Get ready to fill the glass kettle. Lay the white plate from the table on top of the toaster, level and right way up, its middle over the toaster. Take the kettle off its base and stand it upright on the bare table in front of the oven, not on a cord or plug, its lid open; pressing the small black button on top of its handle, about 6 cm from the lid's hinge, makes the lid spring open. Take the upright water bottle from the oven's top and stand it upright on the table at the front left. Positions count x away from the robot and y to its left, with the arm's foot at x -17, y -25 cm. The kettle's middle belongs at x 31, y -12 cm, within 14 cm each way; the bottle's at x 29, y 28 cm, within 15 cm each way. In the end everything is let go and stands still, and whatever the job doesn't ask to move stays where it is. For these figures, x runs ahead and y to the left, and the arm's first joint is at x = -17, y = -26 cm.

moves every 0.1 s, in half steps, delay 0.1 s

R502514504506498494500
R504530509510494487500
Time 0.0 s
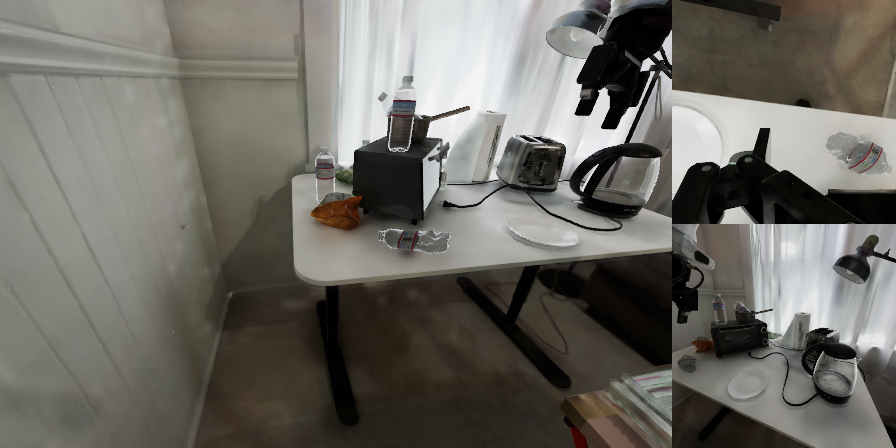C528 R615517374478595479410472467088e675430280

R509554517519490476490
R510572522525486469490
R511584525530486464486
R513588526531486463494
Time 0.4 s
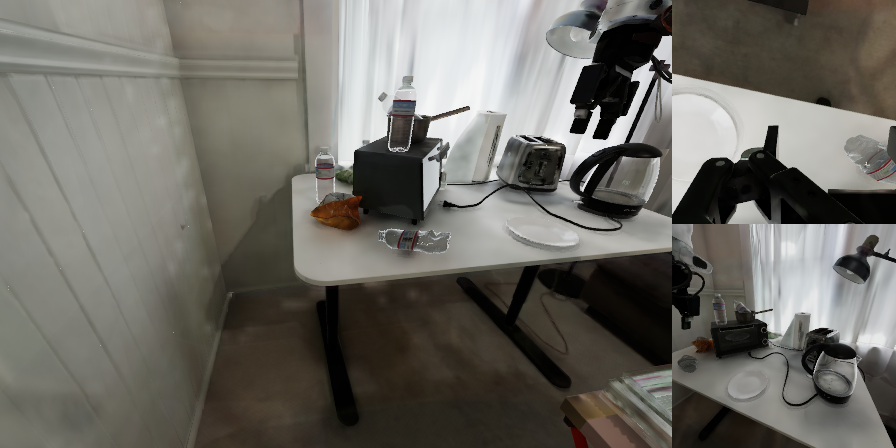C528 R616524376489598486410484460077e673430280

R516588528533486464489
R518586529533486464494
R519586532533486464489
R519586532533486464494
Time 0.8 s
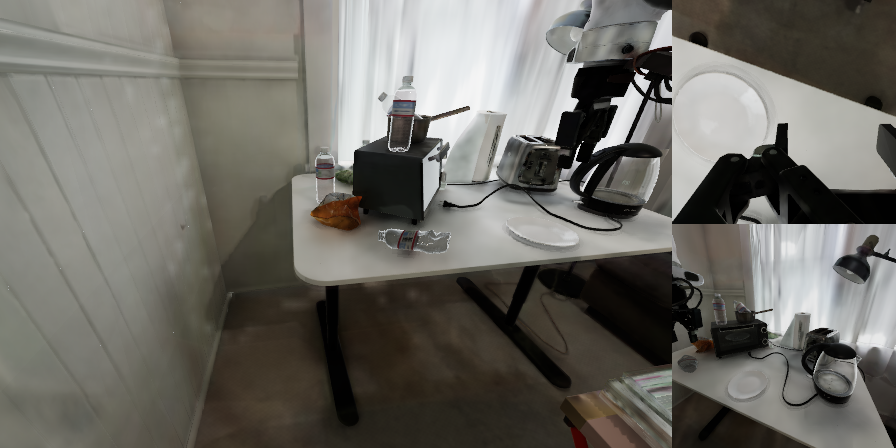C528 R617537379509600501413509451065e669429283

R518586533533486464489
R516586532533486464494
R514586531532486465489
R511586532532486465494
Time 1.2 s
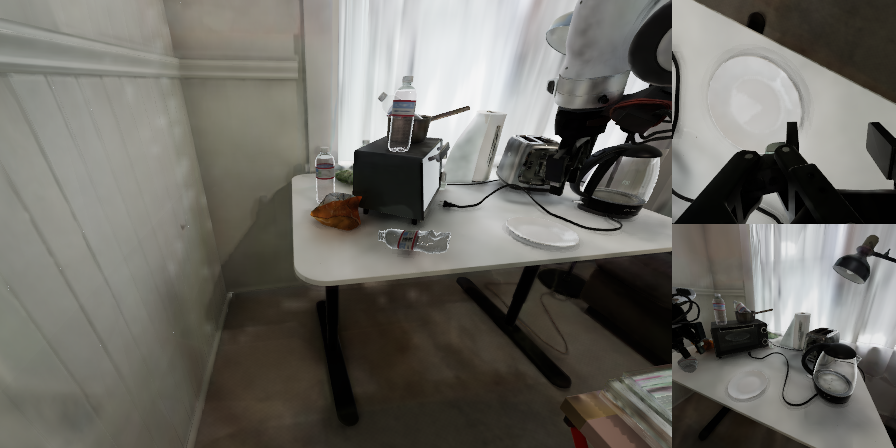C528 R620550384529594519422535447052e662428288

R510588531531486467489
R505588531530484469494
R502592529529484471489
R497588529525486473494
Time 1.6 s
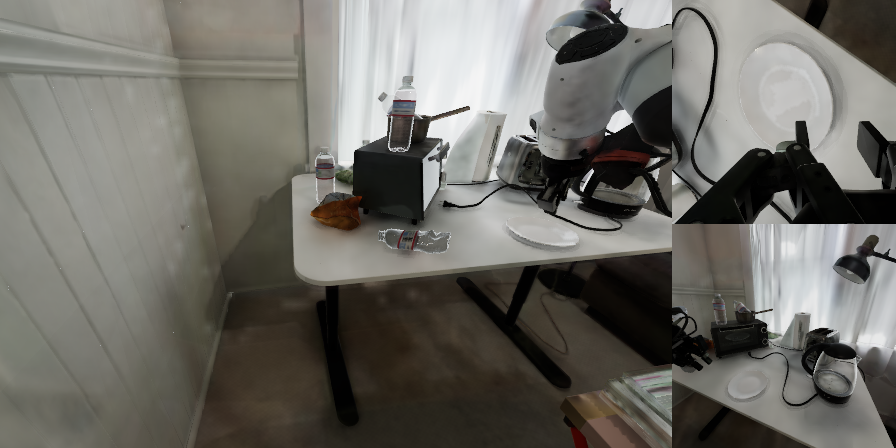C528 R624562387544581538437559449040e655428299

R495566525518492481495
R489554526516496484494
R490544529515496486494
R491538527515496486495
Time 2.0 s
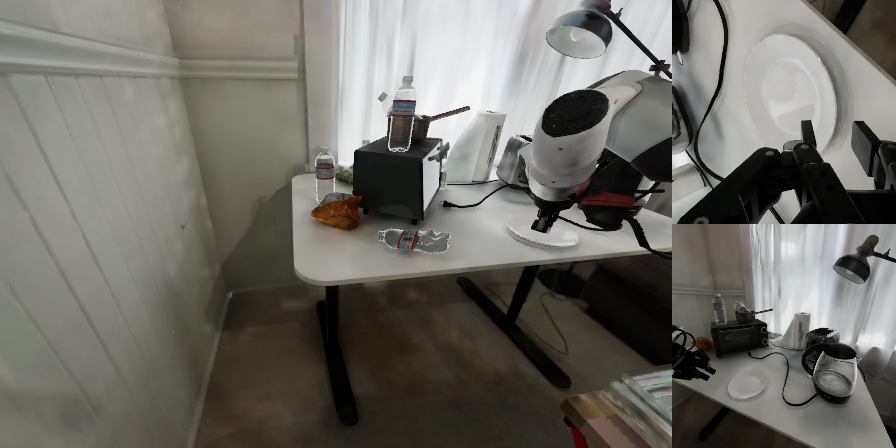C528 R625572389550571549449570451030e652430318

R492536521514496487500
R491526516511498490500
R489520515511498490500
R491516516512498491500
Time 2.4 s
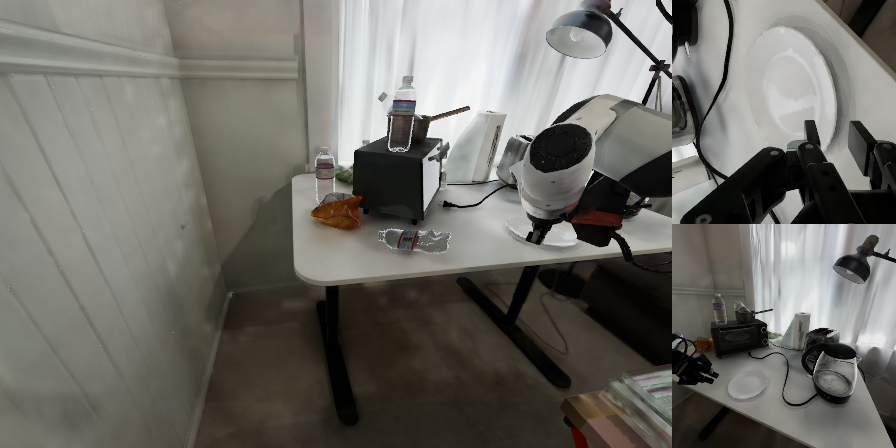C528 R625577391553565554455576453028e650434330

R494514518512498491500
R497516517511498493500
R498518515511498493500
R498512515509500493500
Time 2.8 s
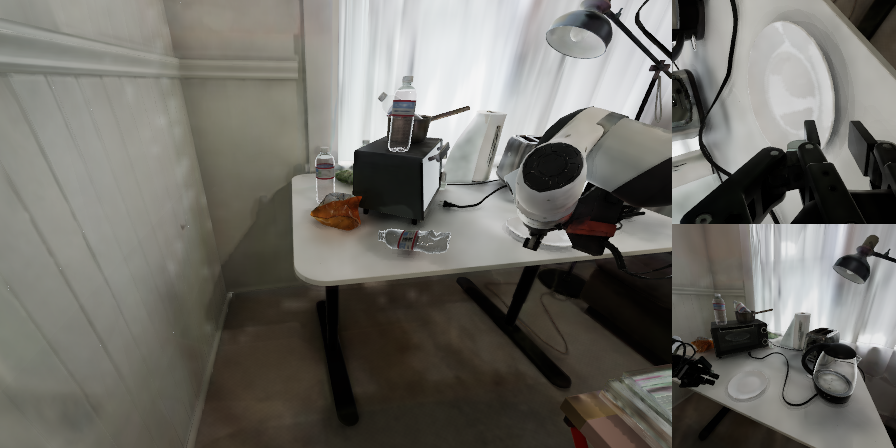C528 R625580392555561557459579455028e649437336

R497508512507500495500
R496502511506500497500
R497498512505500499500
R497494512505502499500
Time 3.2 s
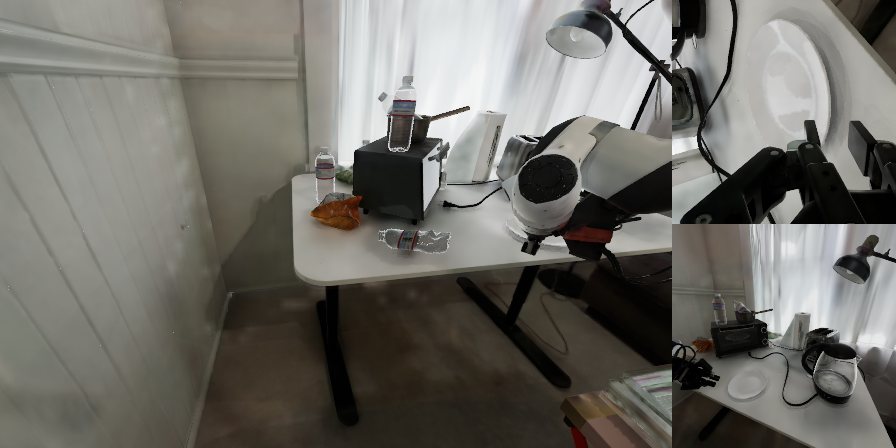C528 R625582392556559558461581456028e648439340

R499494513507502500500
R498496511
R498498503
R500500500
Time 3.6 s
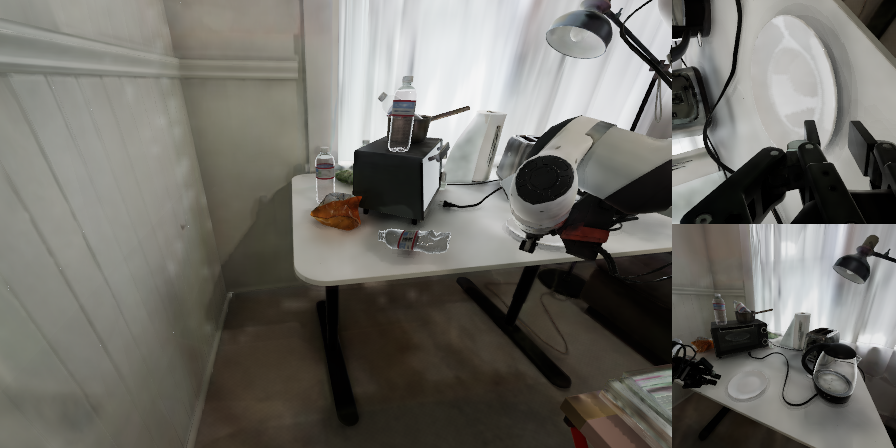C528 R625581394556558559461582458028e647439340

hold
hold
hold
R508512510
R516526516
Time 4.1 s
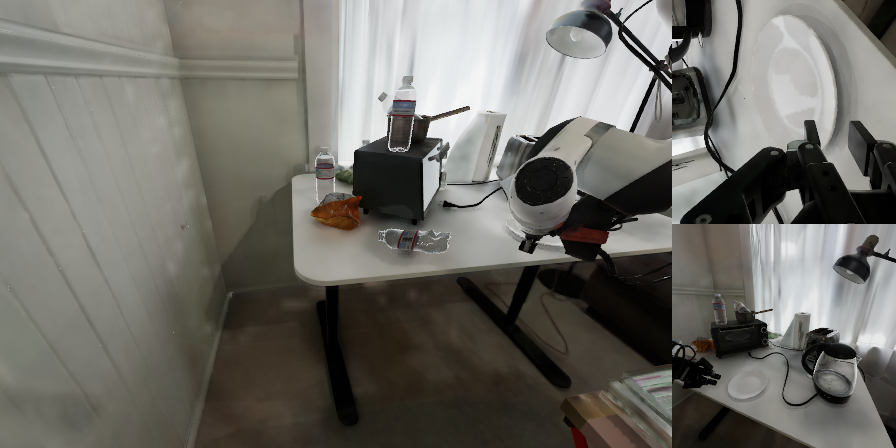C528 R625581394556557560461582459028e647440341

R522538522
R526546522
R524544523
R522538522
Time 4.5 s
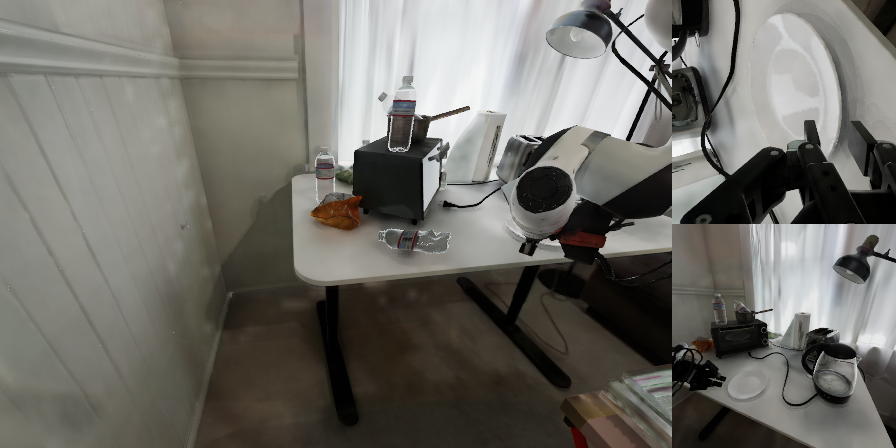C528 R628585397556557560461582459028e647442344

R518526520
R517518519
R516510516
R516508516
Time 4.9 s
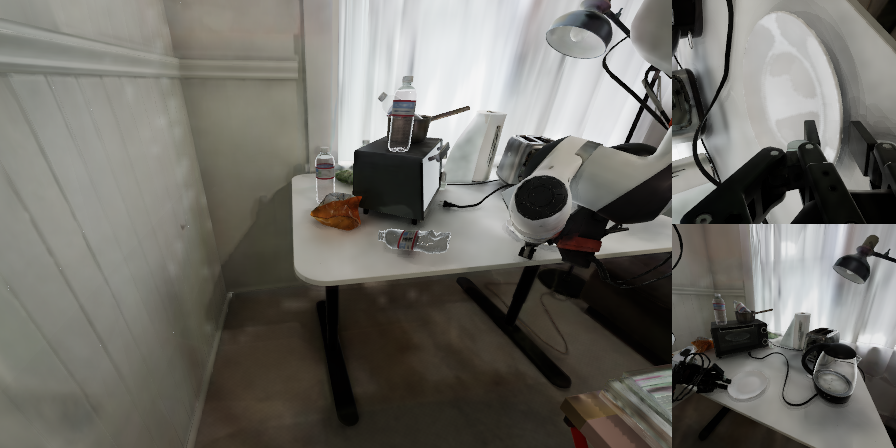C528 R631589401556556560461583459028e647445349

R517508515
R517508515
R513508510
R507508504
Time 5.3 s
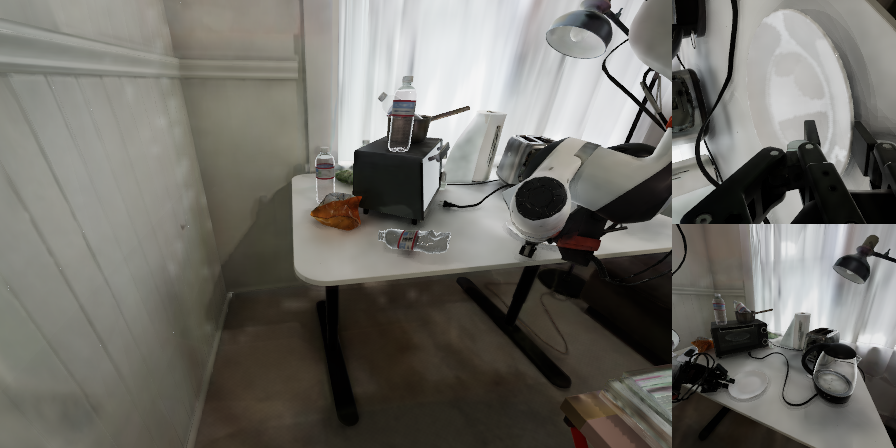C528 R633590403557556561462583460028e648445349

R504506500496500502472
R501506498495500504472
R501506498495500504475
R501504498496500502484
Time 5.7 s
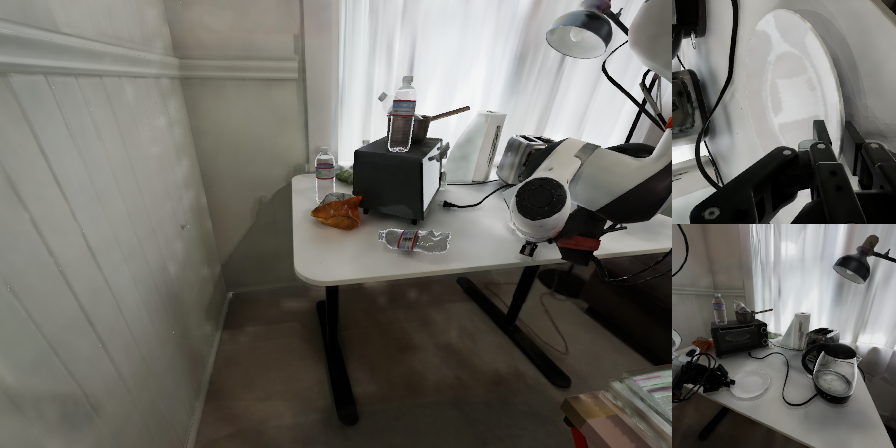C528 R634590404557555561462583460010e648446350

R501504498496500502495
R500506496495500504495
R499506495495500504495
R499506495
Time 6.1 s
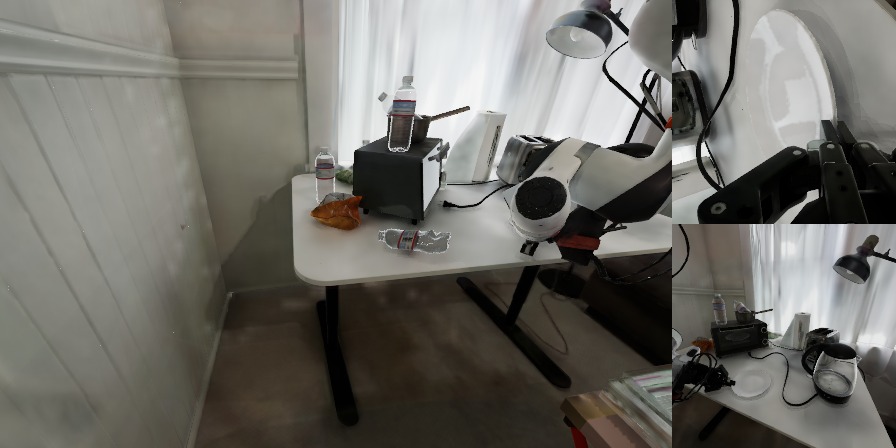C528 R634590404557556561461583460005e649446350

R497506494
R498506492
R498504492
R496488491500498496495
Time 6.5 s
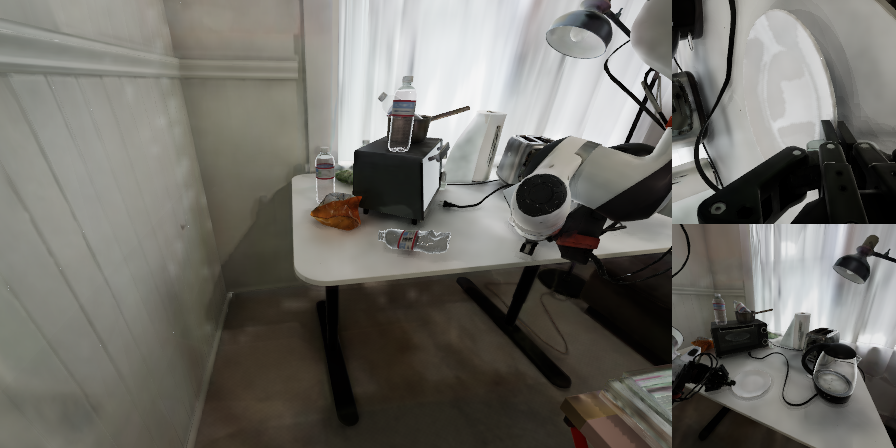C528 R634590404556557560460582460005e649445350

R497470489504498493495
R499446490509498489495
R503424490515500483495
R514396499522502478495
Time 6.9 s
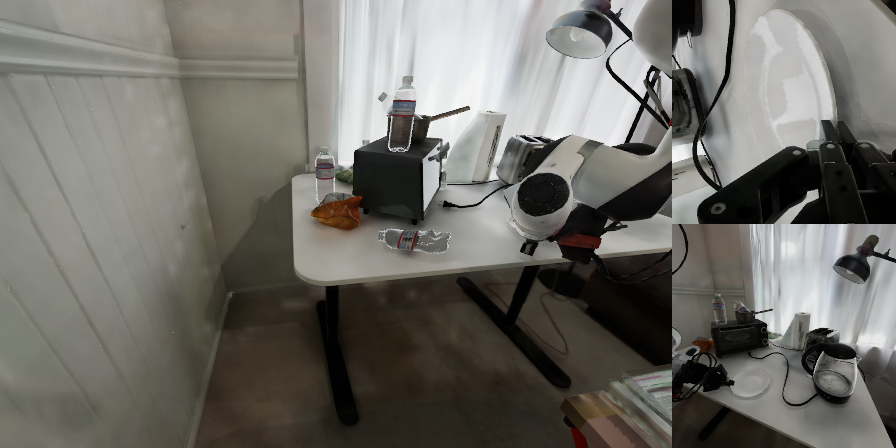C528 R633589403556557560461582458005e649444348

R526372506529502471495
R532370509532500470496
R533370510532500470496
R528396507526502476496
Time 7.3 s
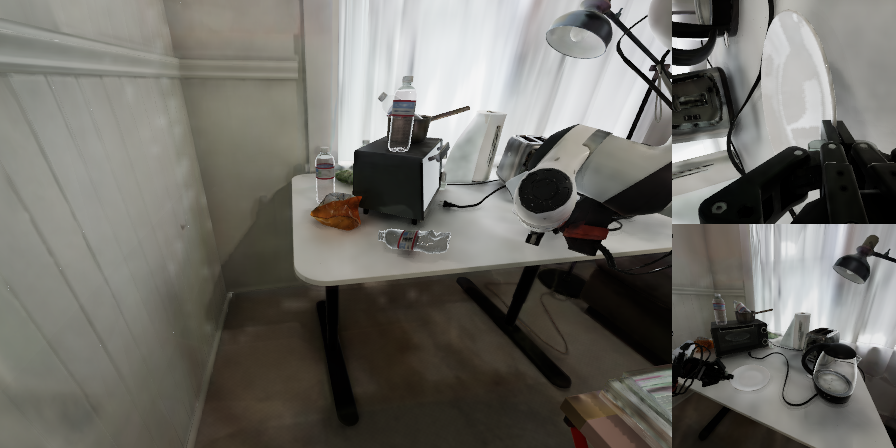C528 R635579404560548564467588464004e648441343

R521418503520502482496
R515436502516502484496
R512444503515502486496
R511448502513502486496
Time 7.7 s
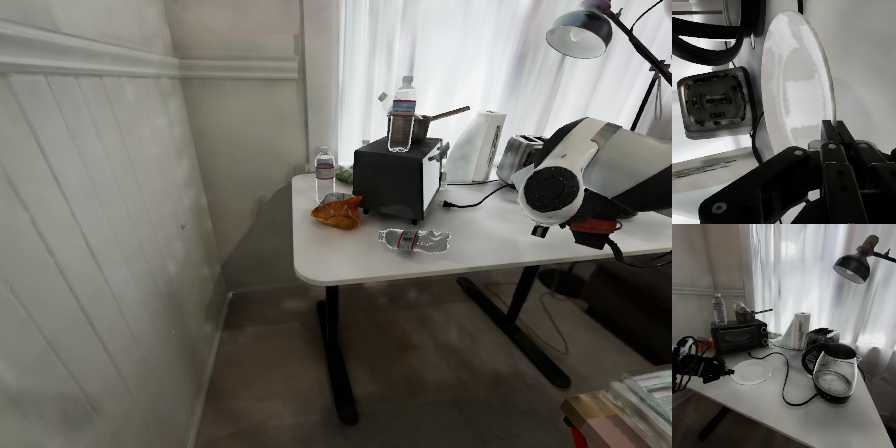C528 R637574404561543566470590468004e648438339

R510450503513502486496
R508454502512502488496
R508464502510502492496
R506478501506502494496
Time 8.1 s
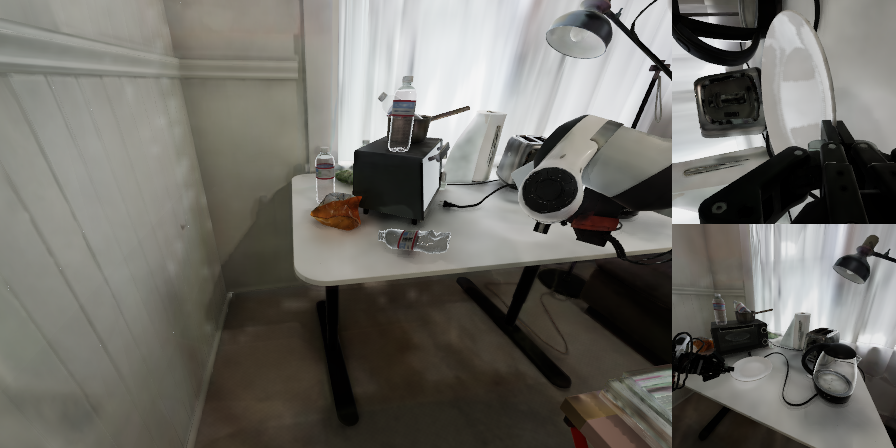C528 R637569404563538567474592472004e647438337

R506492501
R505500503
R503504502
R502506501
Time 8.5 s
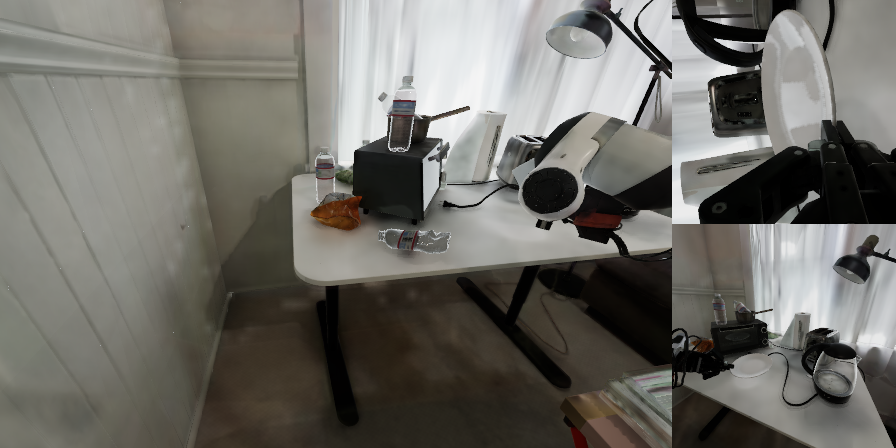C528 R638567404564535568476594474004e647437336

R502506501
R502506501
R502506501
R501506503
R501506503
R501506503
R499506502
R499504502
R496504502
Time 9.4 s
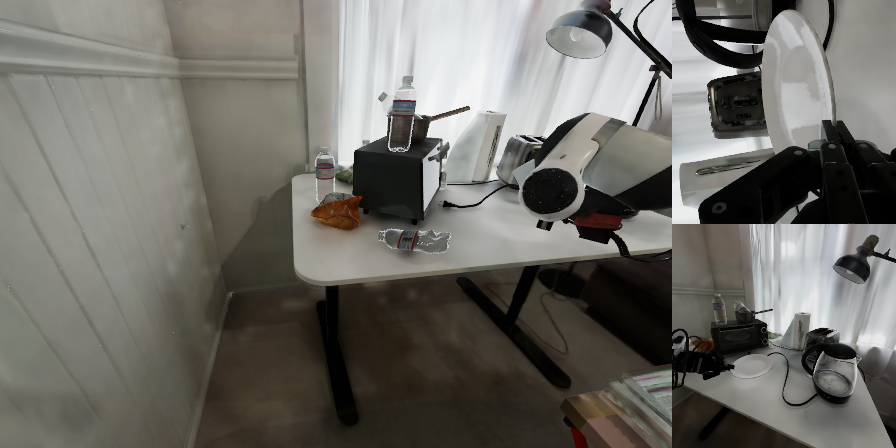C528 R638567404564535568476593474004e647437336

R498502503
R498502503
R498500503
R496500502
R496500502
R496502502
hold
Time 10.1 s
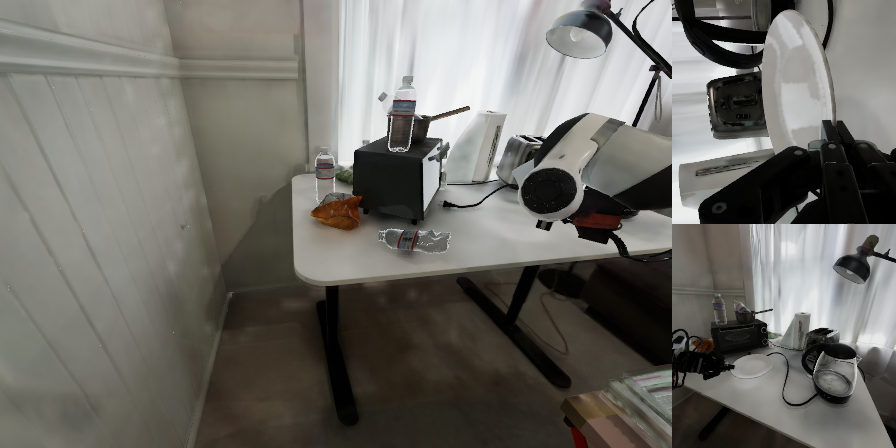C528 R638567404565536567476593474004e647437336

hold
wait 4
R501484522
R505470542
R508446577
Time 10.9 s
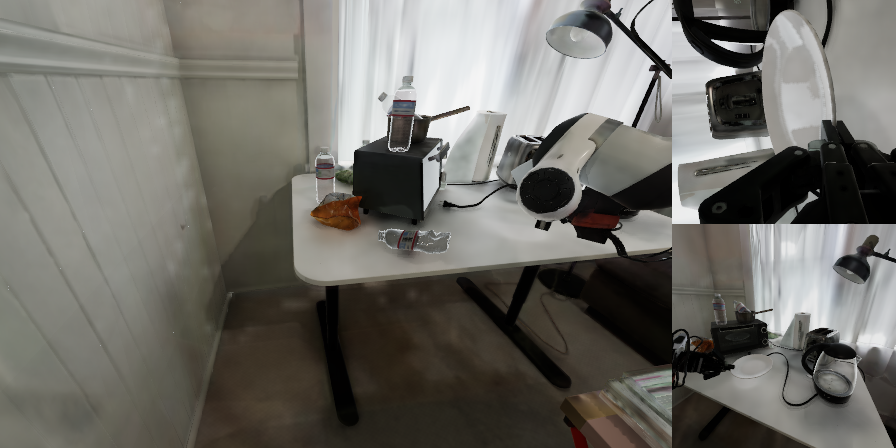C528 R638567405565536567476593474004e647437337

R513428600
R516414616
R515406620
R514406622
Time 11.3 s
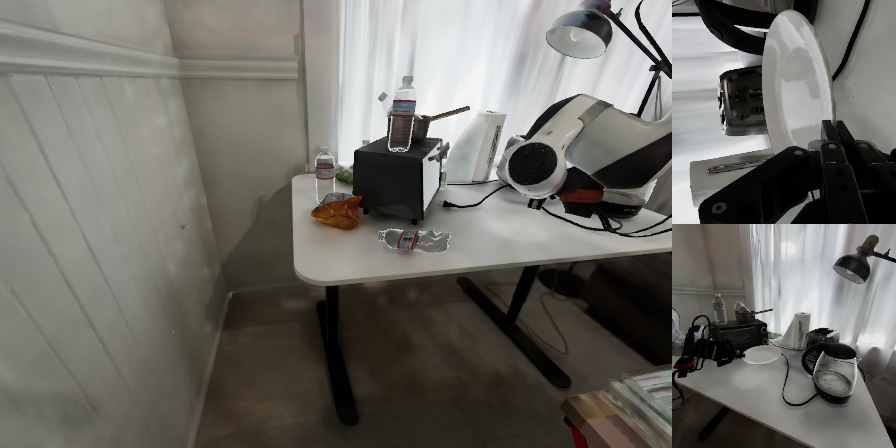C528 R640558420566535567476594475004e651436335

R514408619498494503496
R515424609498494503496
R518438596498496503496
R518450587
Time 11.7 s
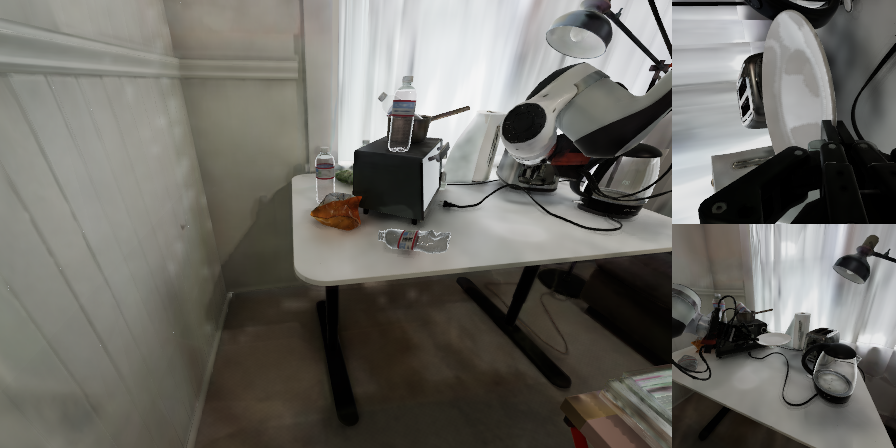C528 R643545438565535567475593474004e654434332

R508468558
R511474560499494502496
R515478565499494502496
R522476578496494502496
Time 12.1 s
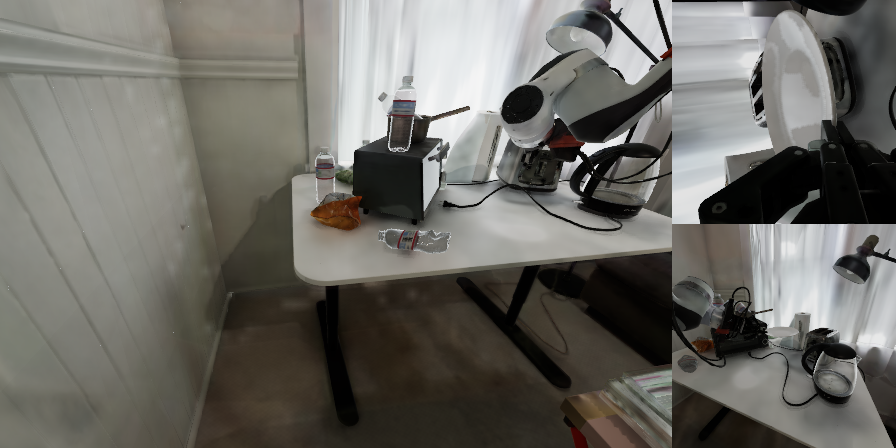C528 R647539448566535567475594475004e656434333

R517486561496496502496
R522490566
R524492570
R530492580498494503496
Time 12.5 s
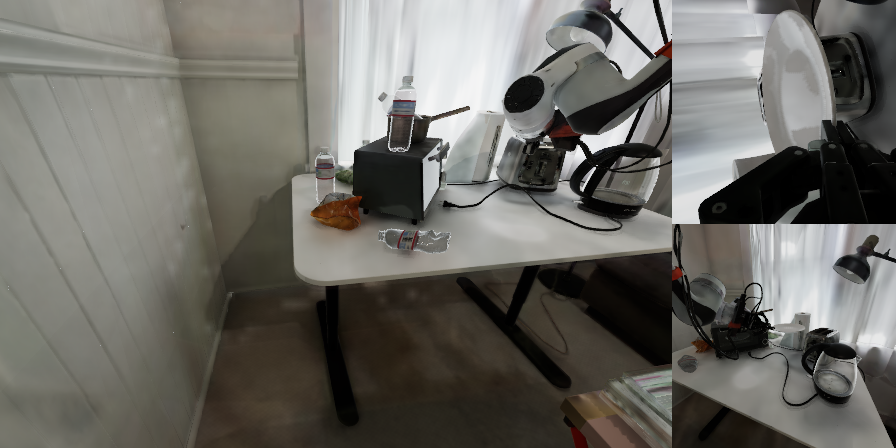C528 R652536457566536567475593474004e658435335

R520496565498494503496
R526498566
R530500568
R538500578
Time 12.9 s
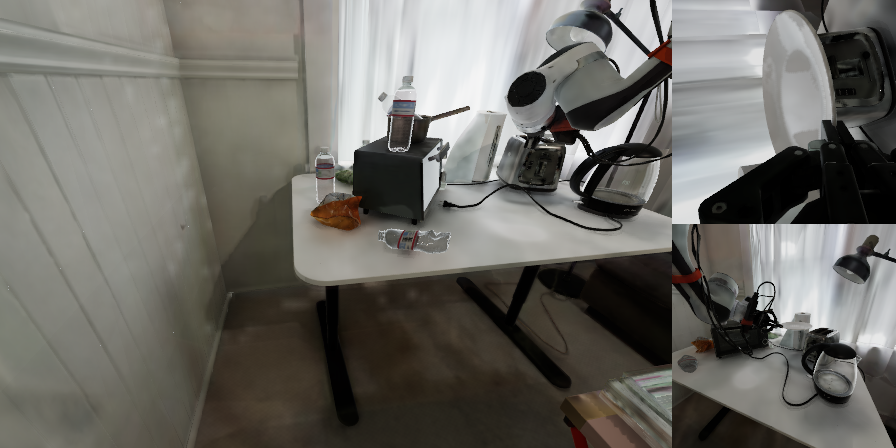C528 R659534466565536567475593474004e660437339

R526502562
R529504566
R531506569
R537504580
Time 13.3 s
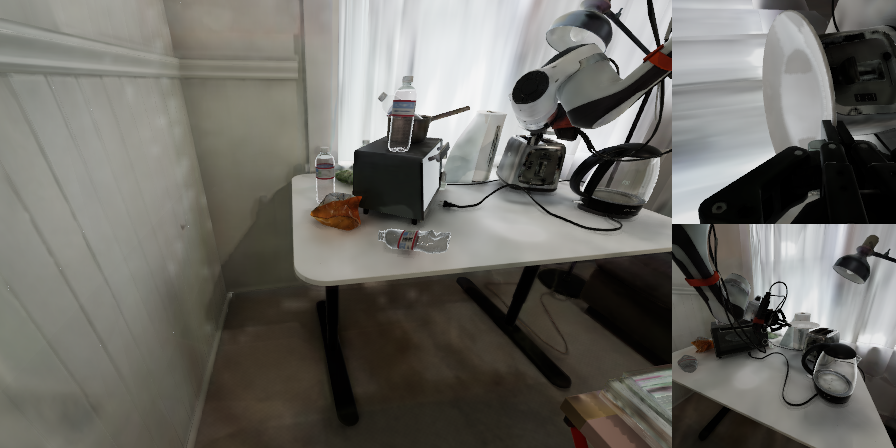C528 R666533475565536566475593474004e662439344

R525504564
R528506567
R530508571
R534508580
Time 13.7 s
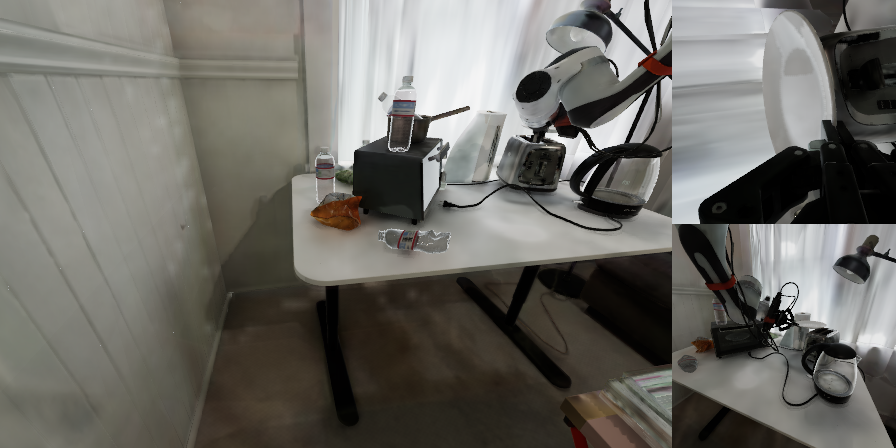C528 R673533483565536566475593474004e665442348

R539514588
R538522594
R528526586
R522534589
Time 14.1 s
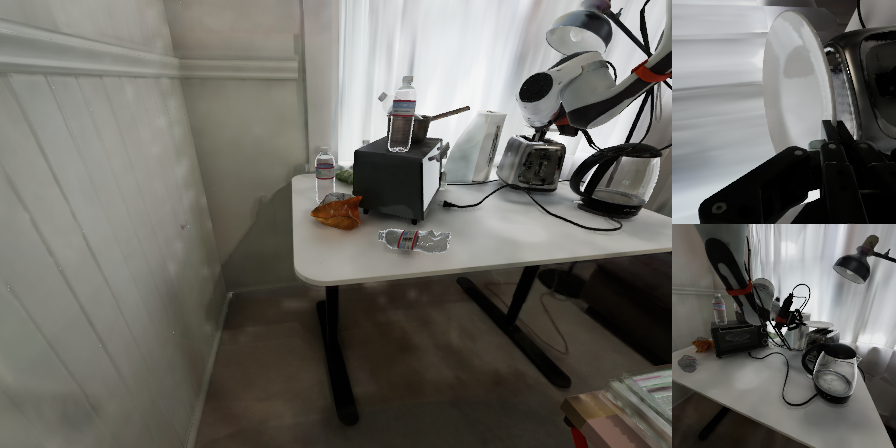C528 R681534494565536566475593474004e667447354

R517538593
R508534581
R507538578
R507542578
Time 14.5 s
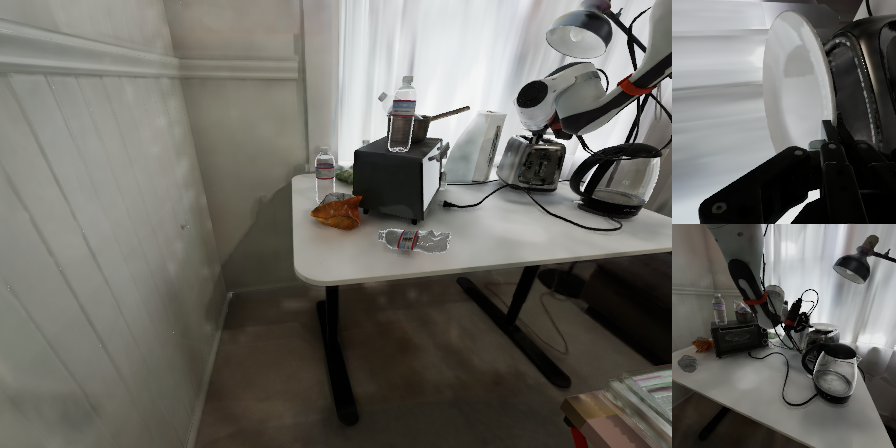C528 R687539504566537566475593473004e669455362

R502540564
R497540549
R490534533
R486530524501494503496
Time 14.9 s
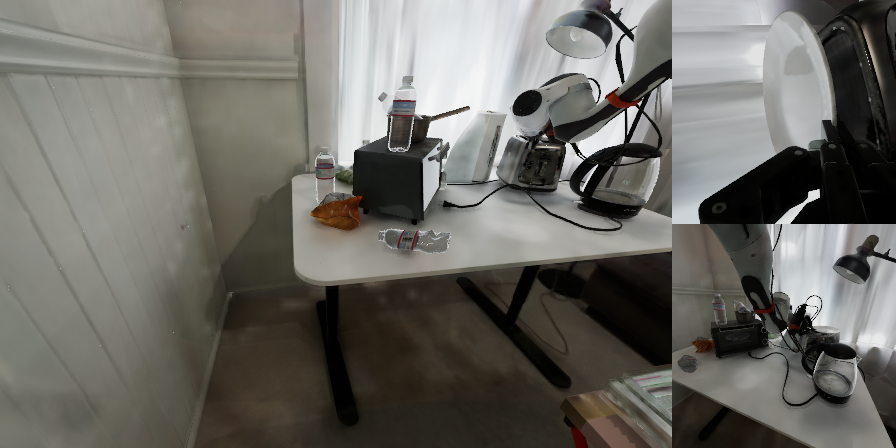C528 R690545510566537566475593473004e670462367

R483516520501494503496
R500500500500500500496
hold
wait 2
R500498500500500500514
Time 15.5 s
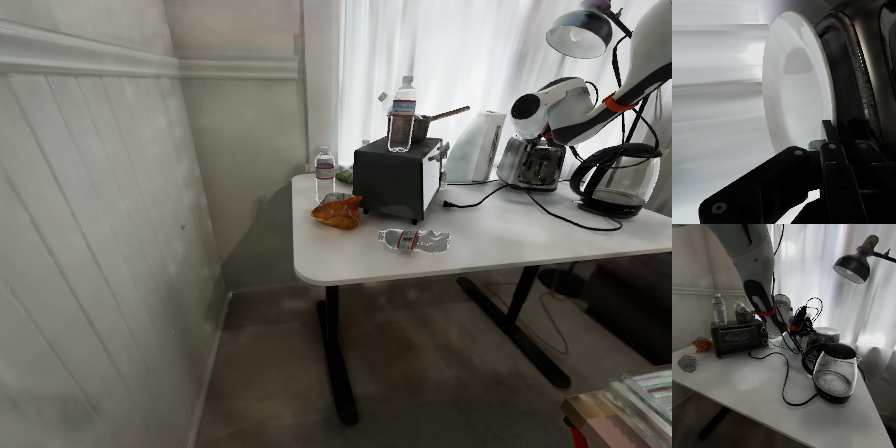C528 R690547511565537566475593473004e670464368

R500494500
R500492500500500500512
R498498496
R482494480
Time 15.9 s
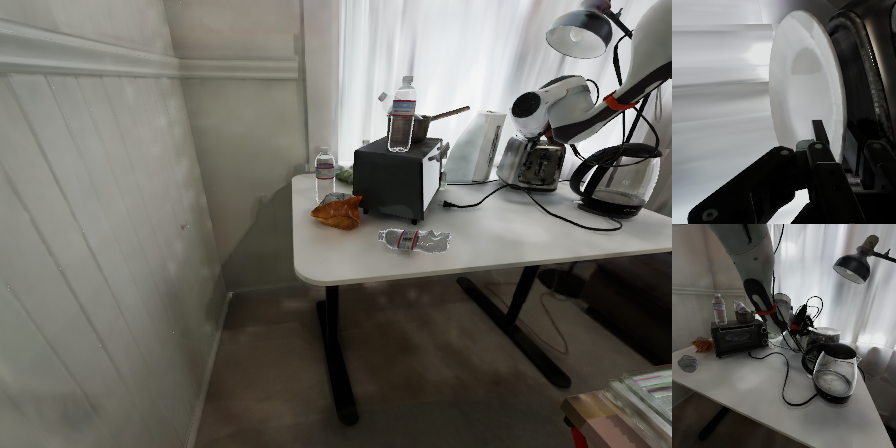C528 R690545511566536566475593473017e670463368

R466484464
R448458446494498506506
R434434431488498512506
R436418428483498518512
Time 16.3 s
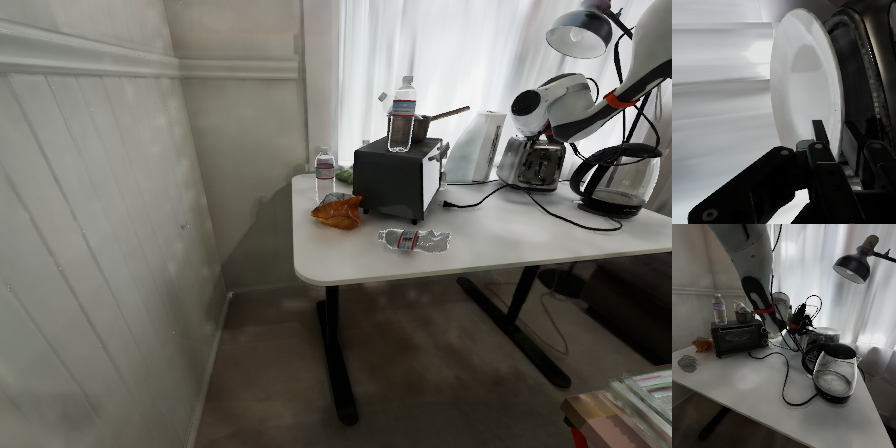C528 R688543510565538566474593473020e670461367

R444410430478496522507
R462440443483494518505
R477474456488494512500
R486506464492494509500
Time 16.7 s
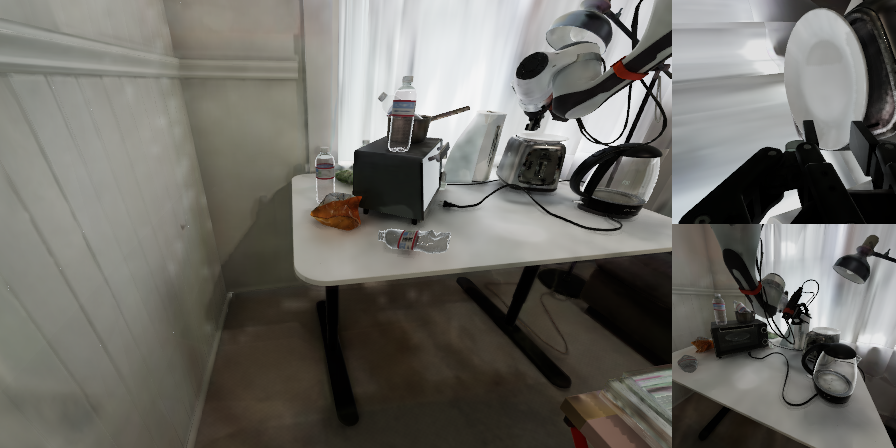C528 R681529505562546563468589467030e669452359

R487524471493496508500
R484524477493496508500
R480516479494496506500
R482508483497496505500
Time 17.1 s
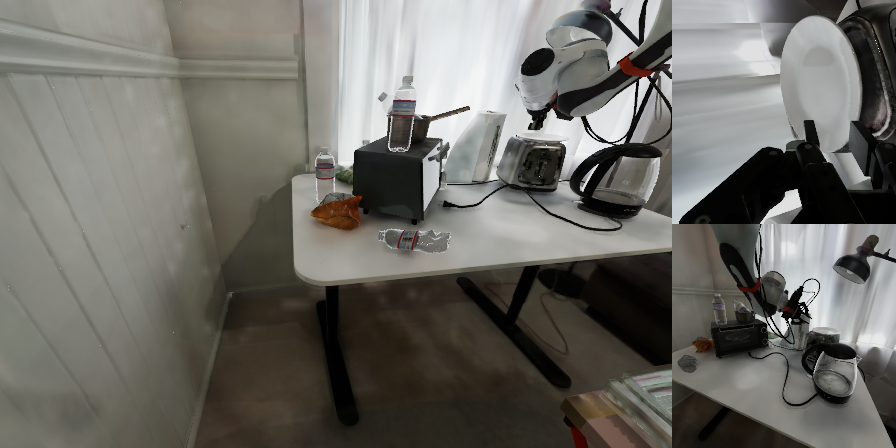C528 R681530502561548563467588465029e669450357

R488500488
R497496494
R502496497
hold
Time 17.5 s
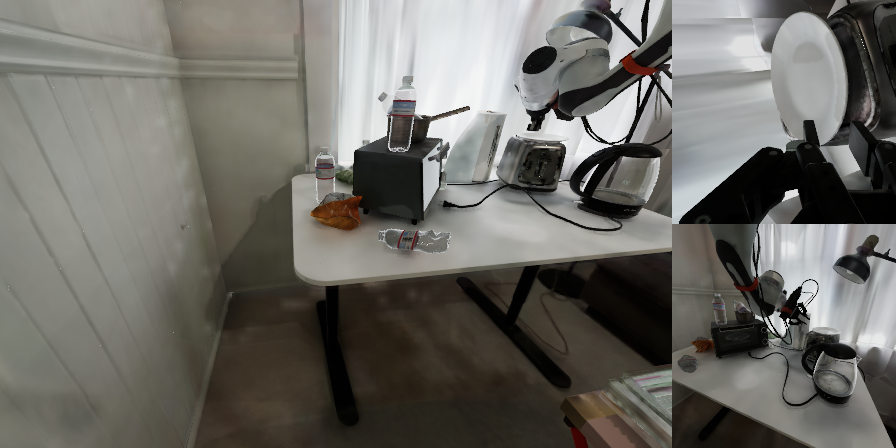C528 R679530501559550563466587463029e669449356

hold
hold
hold
R498502503
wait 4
R507500492494496503500
R513500482485492505500
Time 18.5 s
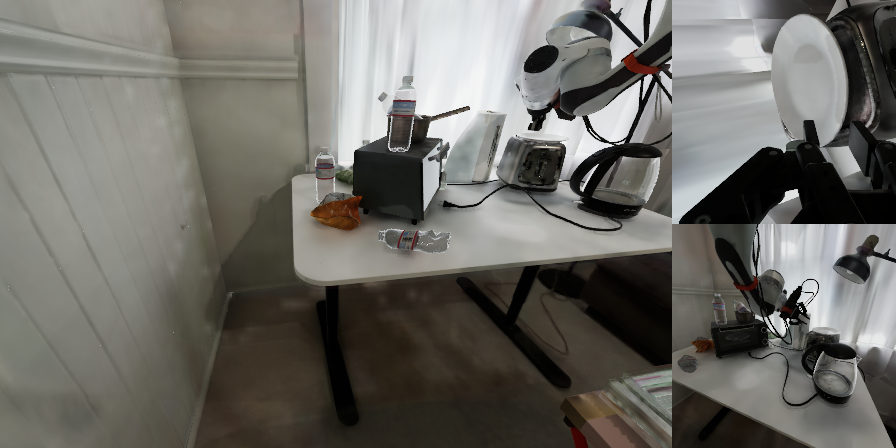C528 R680530500559550563466586463029e670448356

R526496464475486511508
R538488448467480513508
R546482434464476514510
R546480425461474514500
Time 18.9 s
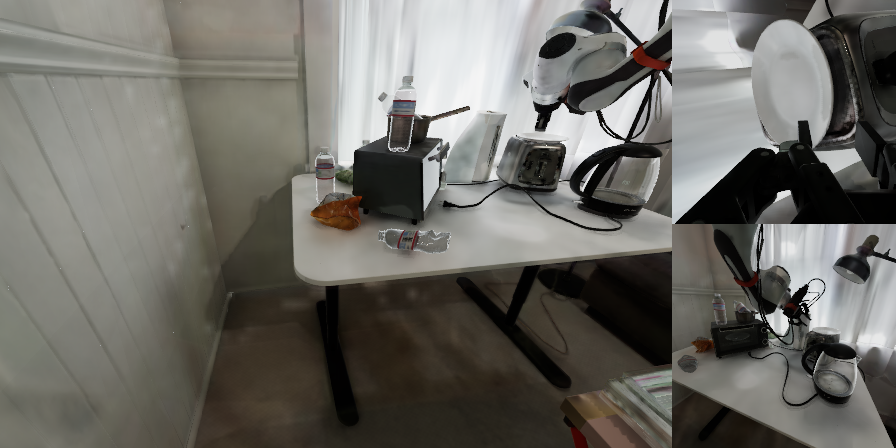C528 R683531497551562560463578450038e673446353

R542484420461472514508
R539488418459472515505
R534490418459472515509
R533492420460470513505
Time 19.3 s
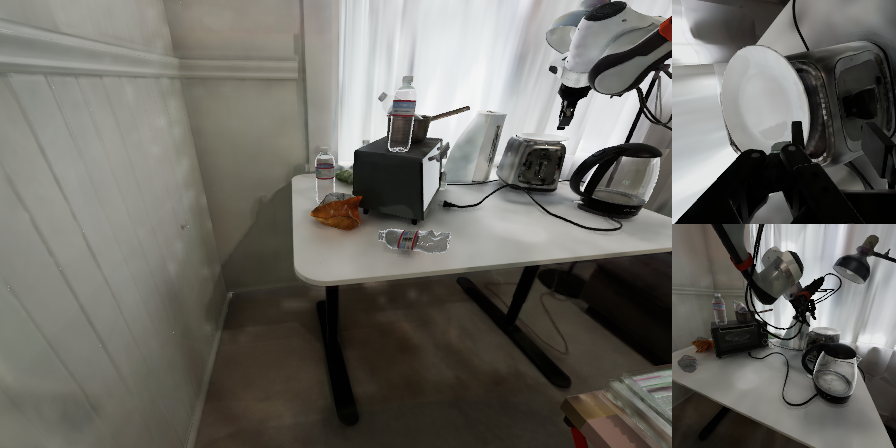C528 R690529488537578551464562430047e677441345

R535492421461470514508
R539494418460472513500
R537494417457472514508
R536492419455472513505
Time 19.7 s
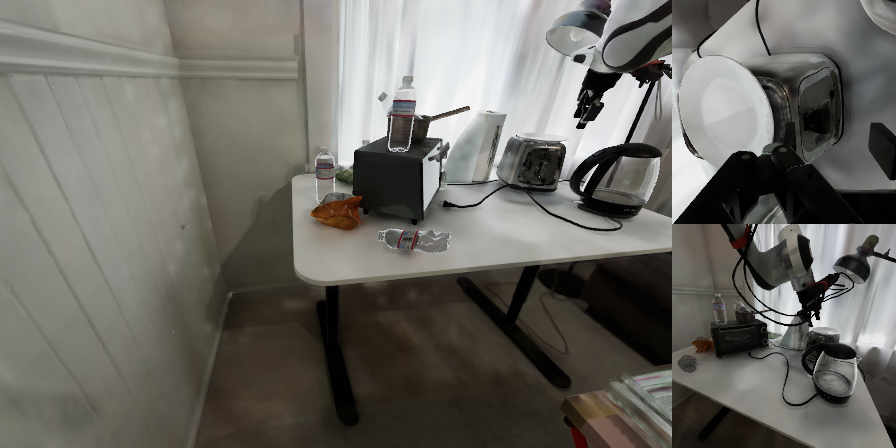C528 R696528478522589539471545415056e680438339

R534490422454472515509
R532486433459474515505
R522486455470480512500
R518488464472482512500
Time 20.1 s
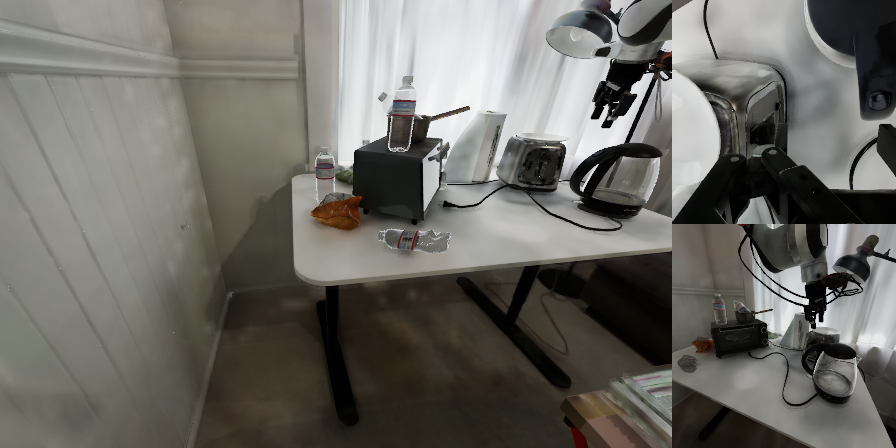C528 R702527466512597522480524405066e681437336

R514492469475484511500
R512494475477486512500
R514496480480488511500
R510496487484490511500
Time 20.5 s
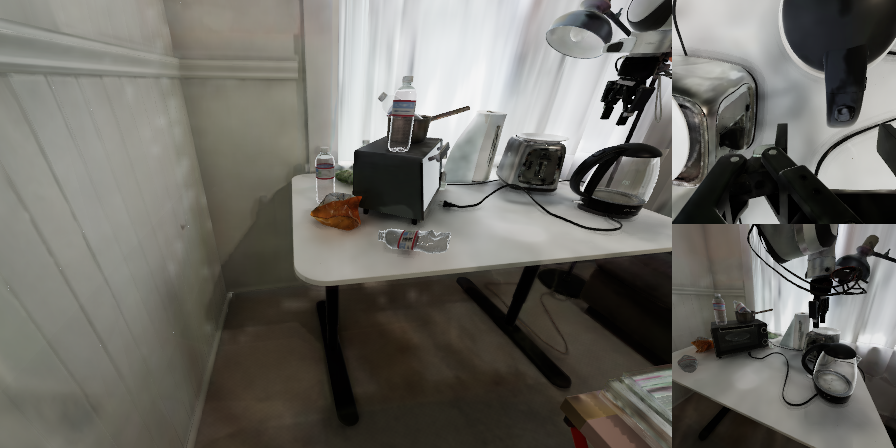C528 R705526461507599512487513402066e683437336

R508498491485492510507
R508496491485492510507
R509496489486492508506
R509494489485492510500
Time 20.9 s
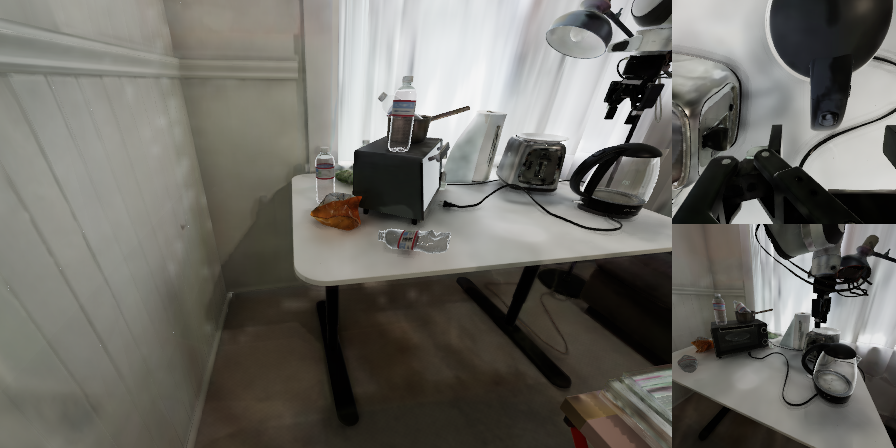C528 R707526458504600506491506401073e684438338

R508496491488494509500
R505496496491496507500
R503496499494498506500
R500498500494500506500
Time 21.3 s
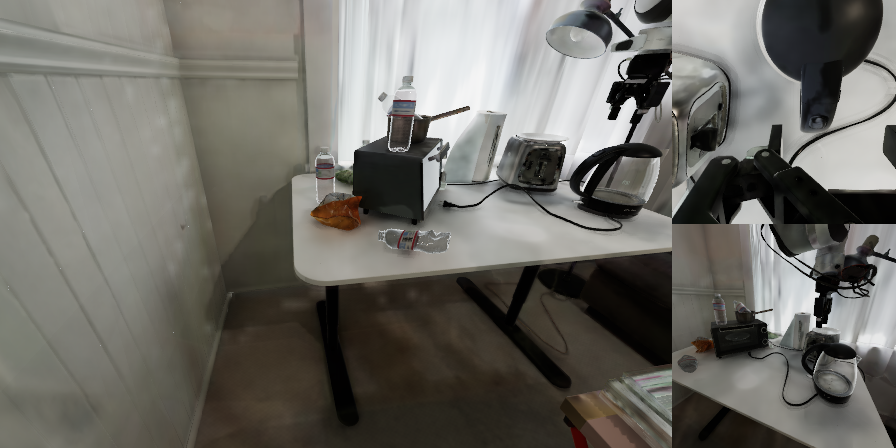C528 R708525457502600502494502400073e686439339

R500496500495500504500
R499496502495500504500
R499496502495500504500
hold
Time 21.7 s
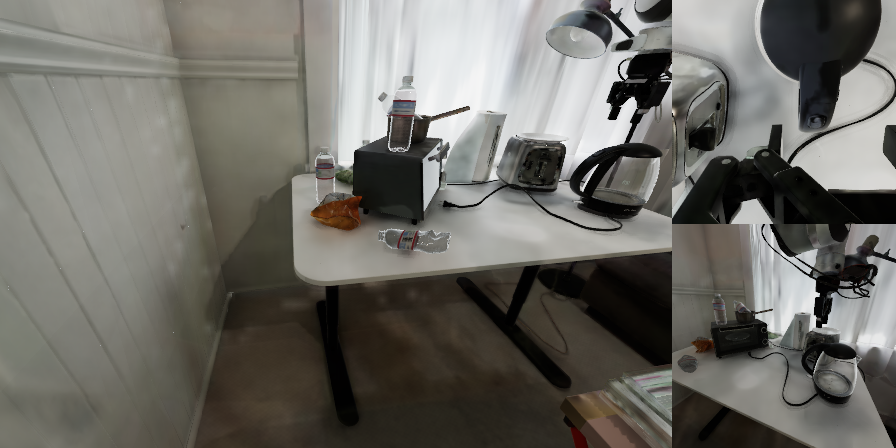C528 R708525456501600501494501400073e686440339

hold
hold
hold
hold
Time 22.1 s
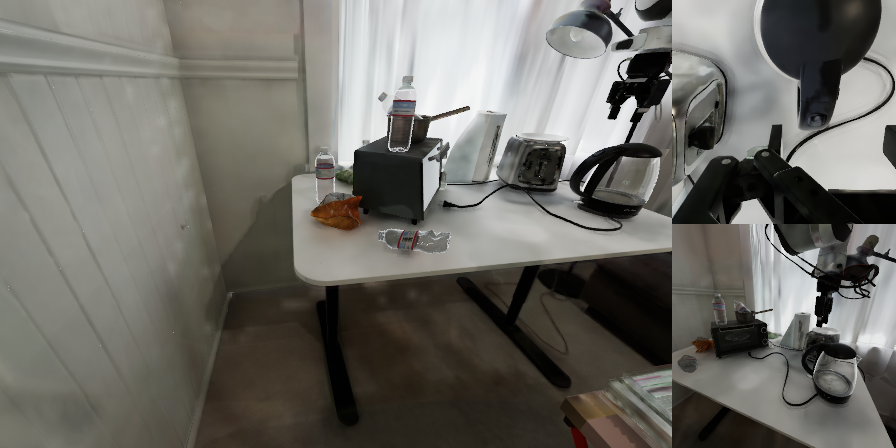C528 R708525457500600500494500400073e687441340

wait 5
R499526497
R499550497
R499580497
R502602501
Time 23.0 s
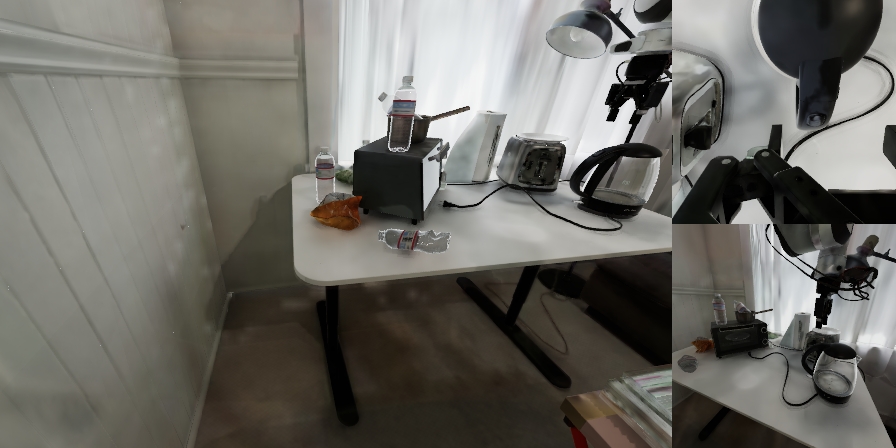C528 R707527456499600499494498400073e688441341

R504594505
R510596503505504496500
R514596504504504493500
R514576504505502491500
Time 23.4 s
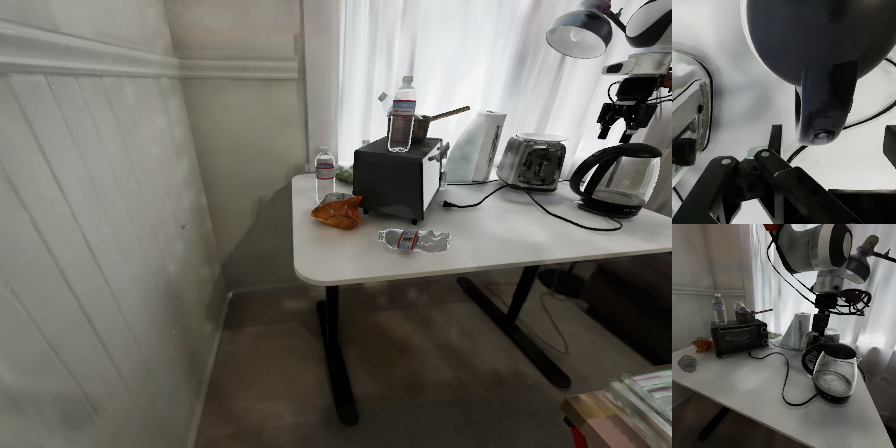C528 R706541456496600498494498400073e690444343

R511566504505502491500
R511558504505502491500
R511550504505504491500
R511546504503504490500
